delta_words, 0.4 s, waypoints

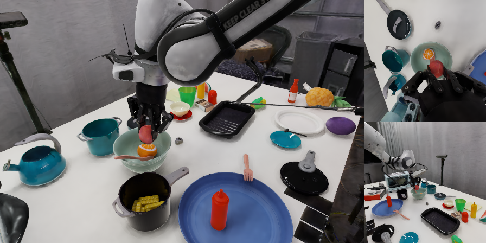R -103 359 513, -17 98 7, 81 18 -56, 40. Camera 487, -1 53 84, 100 3 0

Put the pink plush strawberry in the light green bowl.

R left 48 down 38 away 5 tipaway 2 ccw 4 tipleft 4 close 40
